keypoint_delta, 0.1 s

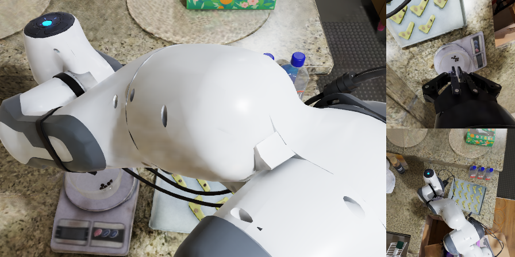R -181 720 444, 2 100 -2, -42 -1 -91, 13. Camera 812, 2 80 60, 100 -2 0

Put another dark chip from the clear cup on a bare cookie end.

R506533495498500502490499496
